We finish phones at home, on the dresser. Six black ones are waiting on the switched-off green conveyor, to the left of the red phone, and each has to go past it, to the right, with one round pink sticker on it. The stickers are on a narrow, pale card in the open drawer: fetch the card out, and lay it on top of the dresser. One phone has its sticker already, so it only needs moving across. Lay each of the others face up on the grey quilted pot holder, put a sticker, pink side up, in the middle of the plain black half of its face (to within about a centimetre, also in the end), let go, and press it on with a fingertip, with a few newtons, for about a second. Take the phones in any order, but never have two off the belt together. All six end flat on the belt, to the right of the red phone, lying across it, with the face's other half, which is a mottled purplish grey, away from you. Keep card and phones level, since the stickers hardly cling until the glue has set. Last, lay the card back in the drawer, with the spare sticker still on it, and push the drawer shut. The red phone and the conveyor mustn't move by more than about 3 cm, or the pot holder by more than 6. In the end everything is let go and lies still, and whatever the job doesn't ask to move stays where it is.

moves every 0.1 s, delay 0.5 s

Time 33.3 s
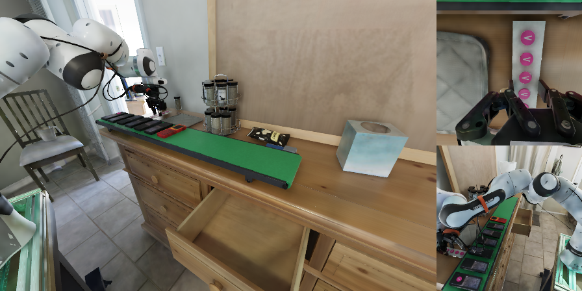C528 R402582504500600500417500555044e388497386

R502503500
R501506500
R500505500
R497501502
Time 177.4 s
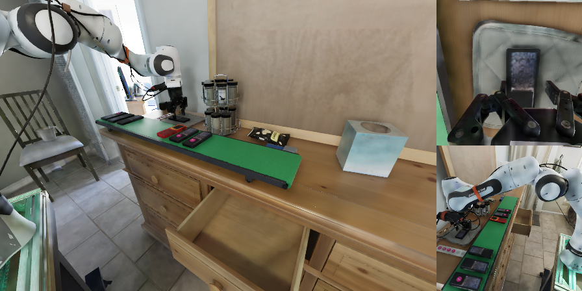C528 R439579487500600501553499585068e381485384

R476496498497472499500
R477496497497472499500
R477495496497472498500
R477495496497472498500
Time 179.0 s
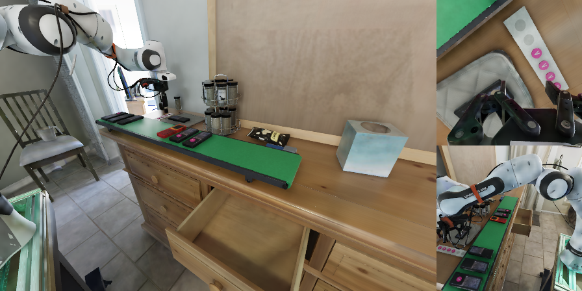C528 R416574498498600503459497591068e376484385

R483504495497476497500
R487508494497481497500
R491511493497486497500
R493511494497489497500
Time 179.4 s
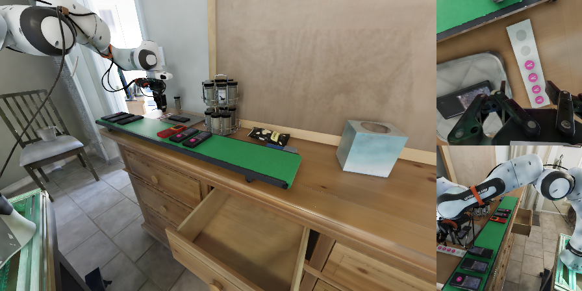C528 R409573501498600503433497574068e375484386

R496511494498492497466
R498510495498495497466
R499510495499496497470
R500509496499497497480
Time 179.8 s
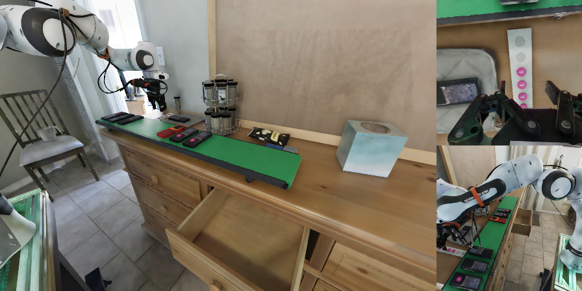C528 R404575502498600502420497560068e374484386

R500506496499497497489
R500504495499498497500
R500501496500498497500
R500500496500498497500
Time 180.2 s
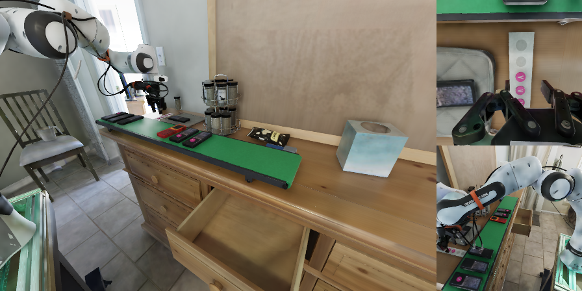C528 R403578501497600500417498556045e374486387

R500500495499498497500
R500500494499498497500
R499500495499498498500
R499499496
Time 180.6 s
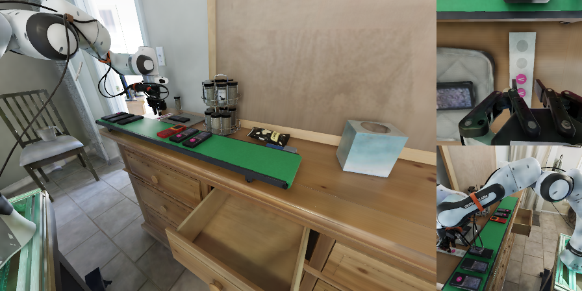C528 R403579501497600500417498556034e375486387

R499497496
R500496496
R501496497
R501497498
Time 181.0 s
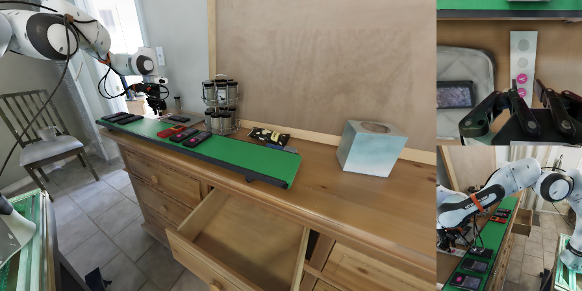C528 R403580501499600500416499554034e375486387

hold
hold
hold
hold
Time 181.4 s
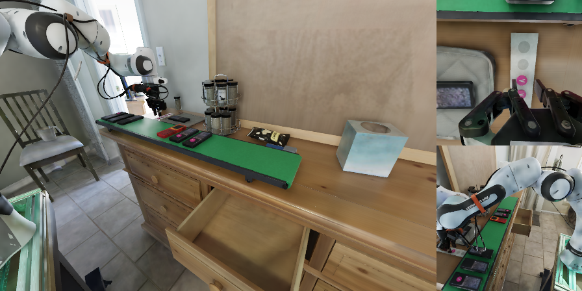C528 R403580500500600500416500553034e374485387

hold
hold
R500504500
R500507500
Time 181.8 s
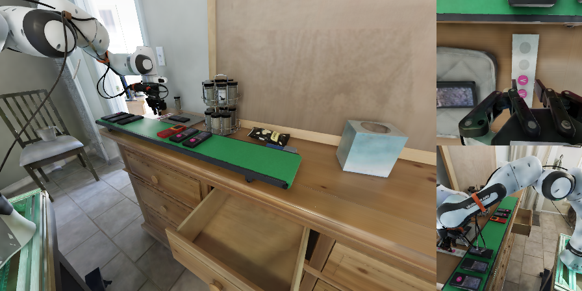C528 R403579500500600499416500554034e374485386

R500509500
R500510500
R501510501
R501510502
R501509502
R501510503
R502508503
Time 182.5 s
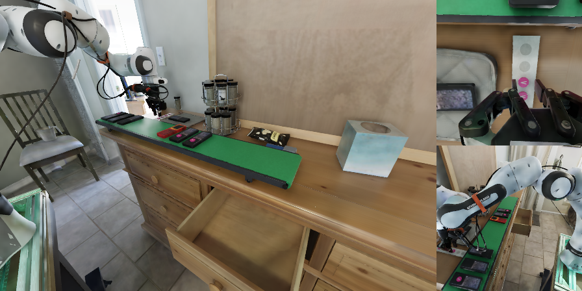C528 R403581499499600499416500554034e375485386

R502507504
R502505504
R502505504
R502504504
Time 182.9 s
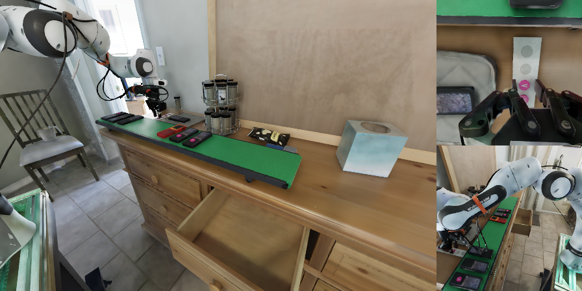C528 R403582499499600499416500554034e375485386

R502504504
R502504504
R502503503
R502502503
R502500503
R502499503
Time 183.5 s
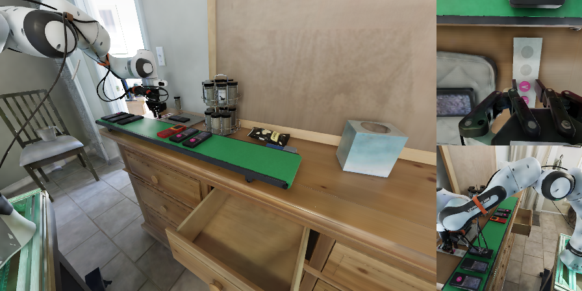C528 R403583499499600499416500554034e375485386

R501499502
hold
hold
hold
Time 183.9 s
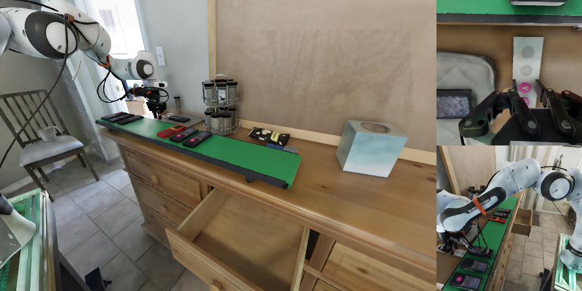C528 R403584499499600499416500554034e375485387

R499500499500500499466
R499499499500500499466
R499499499500500500469
R499500499500501500478
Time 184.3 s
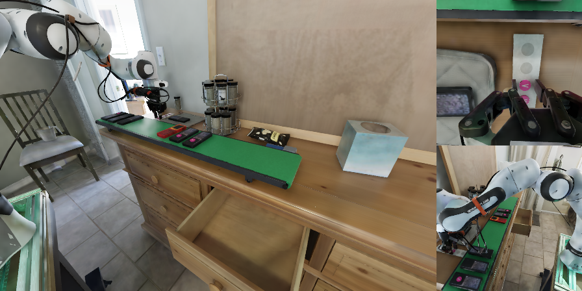C528 R404584500499600500416499554034e375486387

R499500499500501500482
R499500499500500500482
R499500499500500500482
hold
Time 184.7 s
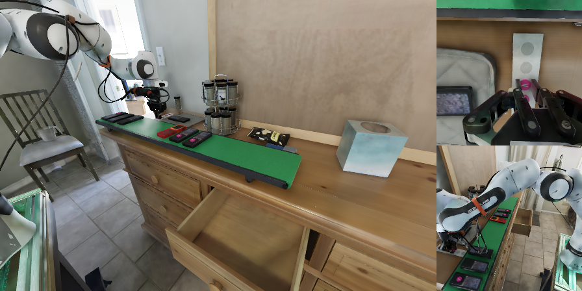C528 R404584500500600500416500554019e375486387

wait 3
R499491499
R499482499
R503469497500496500490
R507459494499492500490
R514464489499484500490
R520473486498477501490
R526486483498473501490
R527494483498470501490
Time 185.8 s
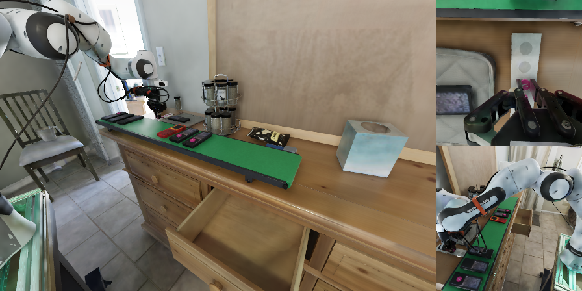C528 R404582501500600501416500554019e375485386

R526498484499469502490
R524498484499469502490
R523499484499469502490
R522499484499469502490
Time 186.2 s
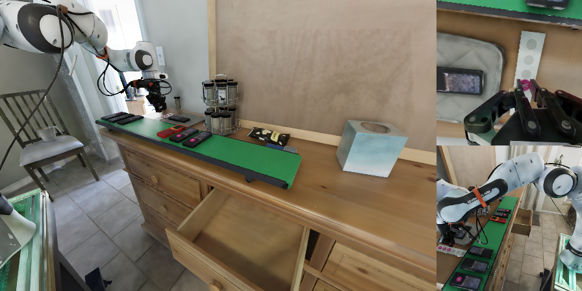C528 R408573498501600501408501539019e376482384

R522499484499468502490
R522499484499468502490
R522499484499468502490
R523499484499469502490
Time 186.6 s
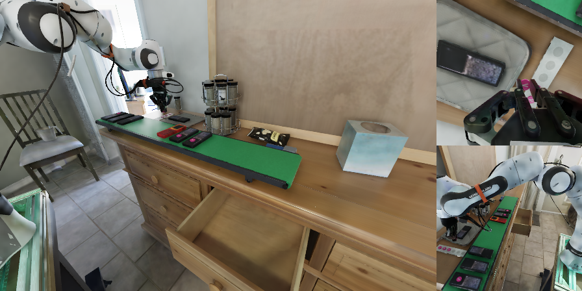C528 R416573495502600501401501515019e379482382

R523499485499469502490
R523499485499469502490
R523500486499469502490
R524500487499468502490
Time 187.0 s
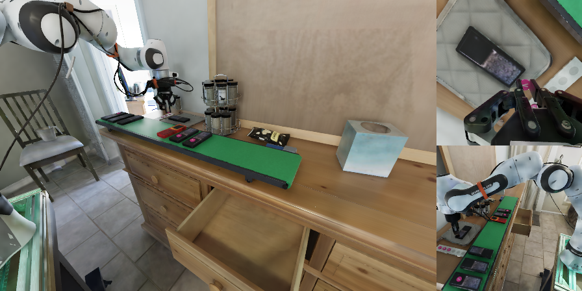C528 R424573492501600501401501486019e383482380

R524500488499468502490
R524499489500469502490
R518498494500477502490
R517499495500480502490
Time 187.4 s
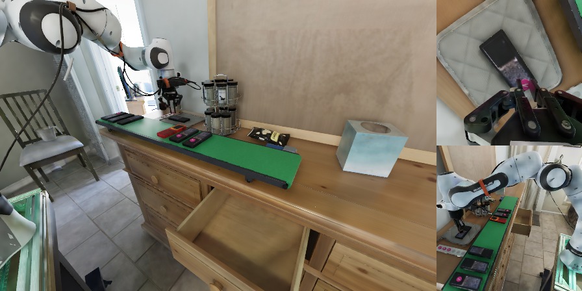C528 R431573488501600500409501458019e386482378

R515499496500481502490
R514500497500482502490
R513499498500484503490
R511502499501488503490
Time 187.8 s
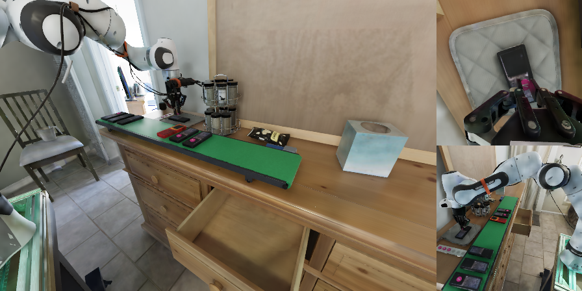C528 R439573483502600499426501432019e390482376

R509504500501491503490
R507506501501492502490
R507507502501493502490
R506506503501494502490
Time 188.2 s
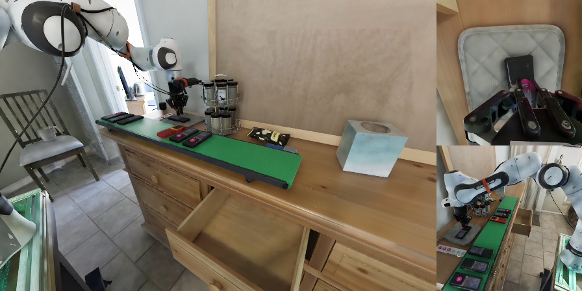C528 R442573481502600499437501423019e391483375

R505503504502495502490
R505500504502496502490
R505498505502497501490
R505498505502497501490
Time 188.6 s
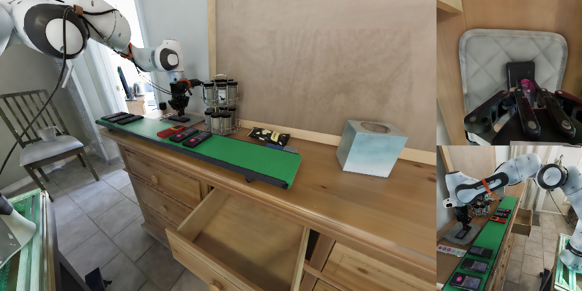C528 R444575480501600498443500418019e393484375

R505498505502497501490
R505499504502498501490
R504500503
R502501502
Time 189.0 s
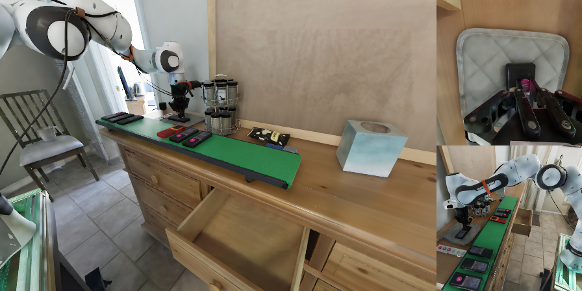C528 R444577480501600498444499417019e393484375

hold
hold
hold
hold
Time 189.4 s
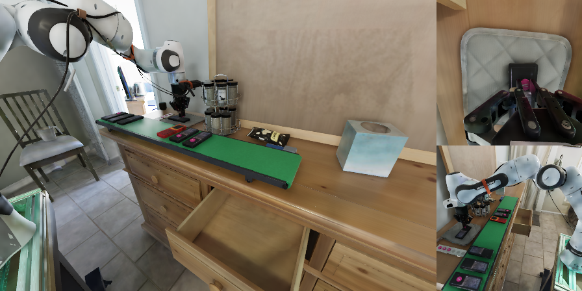C528 R445576481500600500446500416019e394485375

hold
hold
hold
hold
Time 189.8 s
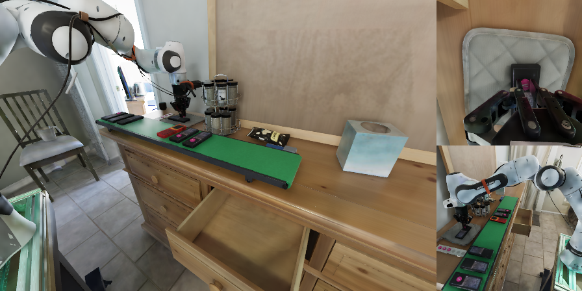C528 R446576481500600500446500416019e395486375

hold
R499501498
R498503498
R498505498
R498507498
R498508498
R498509499
R498508499
R498506499
R498504499
R499503500
R499503500
R499503500
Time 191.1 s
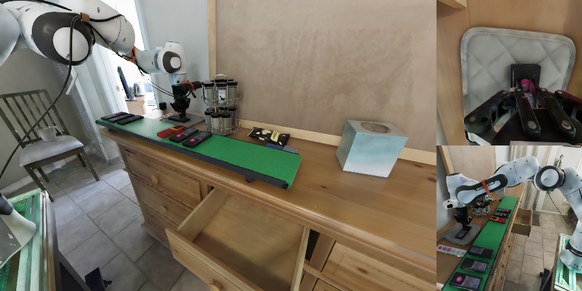C528 R445578481500600500446500416019e395486375

R499503500
R499502499
R500501499500500500540
R501500498500501500540
R501499498500501500540
R501498499500501500540
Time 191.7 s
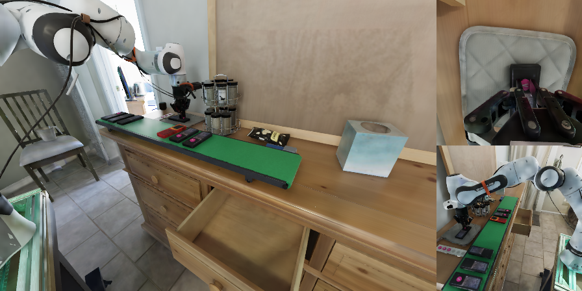C528 R445578481500600500446499416019e395487375

R500498499500500500540
R499498499500500500534
R499498499500500500525
R499498499500500500516
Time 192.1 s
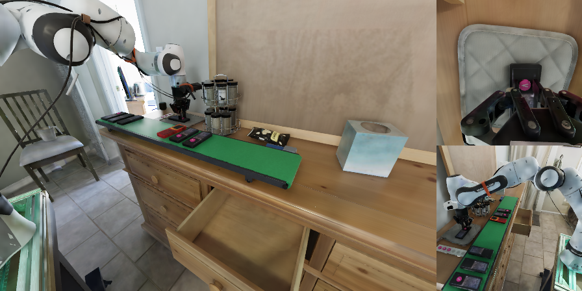C528 R445579481500600500446500416037e395487375

R499499499500500500507
hold
hold
hold
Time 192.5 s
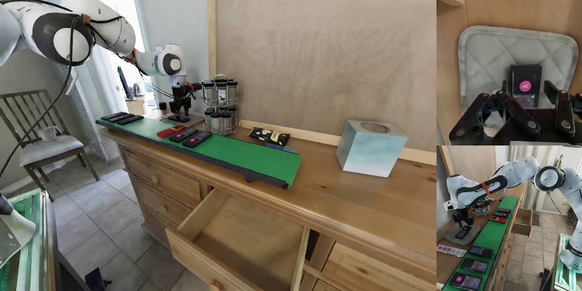C528 R445579481500600500446500416073e395486375

hold
hold
hold
hold
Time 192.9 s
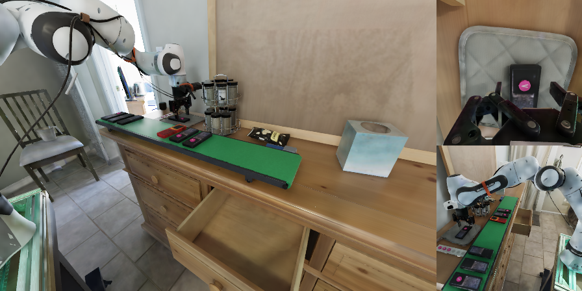C528 R445579481500600500446500416080e395486375

R496498495
R493497489
R490498484
R489498481
R489499482
R490500484
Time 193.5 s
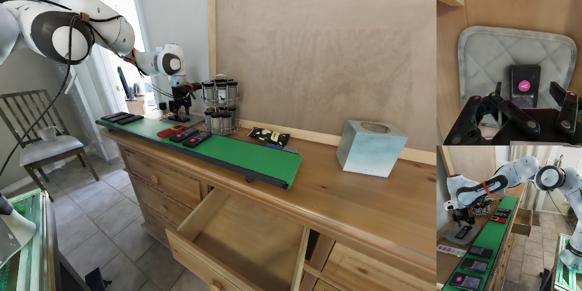C528 R445579481500600500446500416080e394485374

R491500489
R492500491
R491500492
R491500492
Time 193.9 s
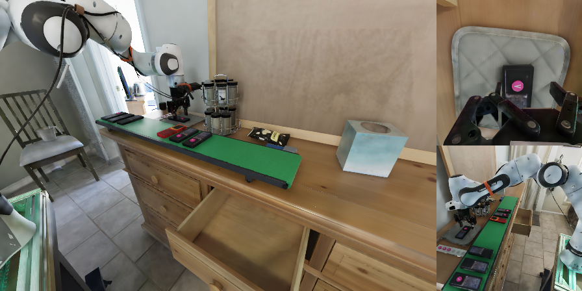C528 R443579477501600500446500416080e394481372

R491500493
R493499495
R494498498
R495498500
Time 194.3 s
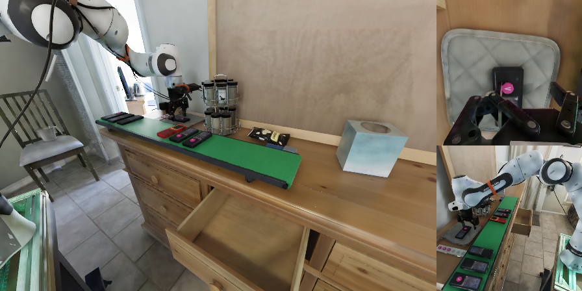C528 R442579474501600499446500416080e393478370

R496497502
R496498503
R497498503
R497499502
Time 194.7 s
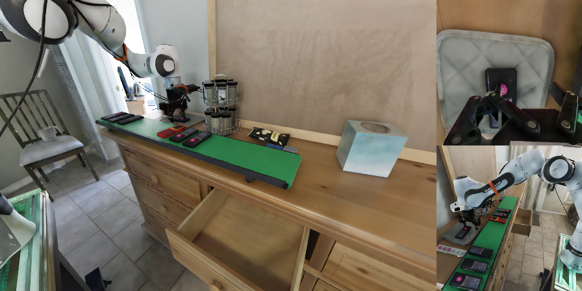C528 R441580472502600499446500416080e392476369

R498499501
hold
hold
hold
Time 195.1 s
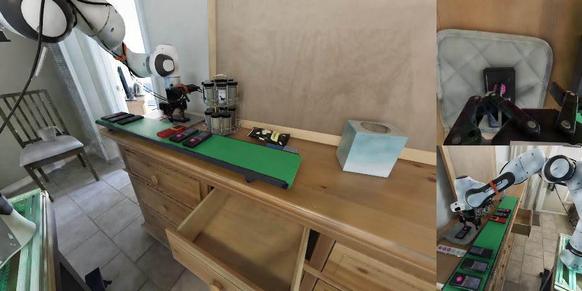C528 R440580472501600499446500416080e392476368

hold
R500502500
R500504500
R500506500
